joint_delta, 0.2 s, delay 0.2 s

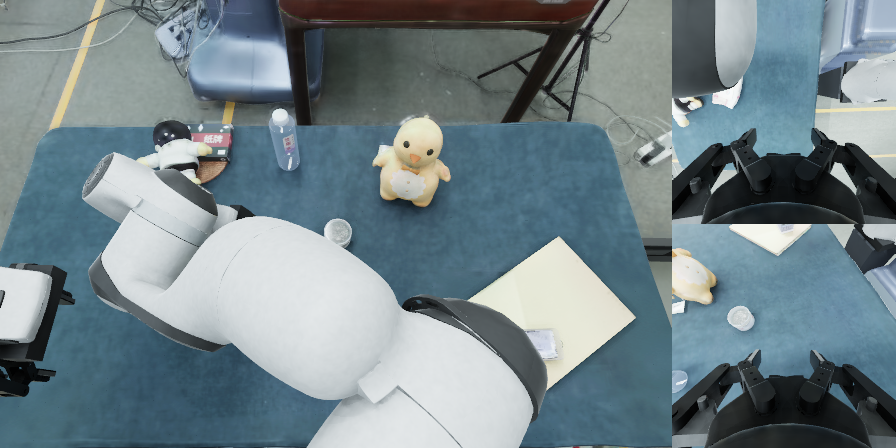R joints 31 42 15 -86 -27 97 119, 486 102 111, -10 -51 -85, -95 30 -6, 76. L joints 5 -38 7 -152 6 113 55, 328 330 305, -2 2 -100, -100 2 2, 85. Camera 245 -33 851, 39 -1 -92, -2 -100 0

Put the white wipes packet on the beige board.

R499551513600538544501499 L500498500496500500500500
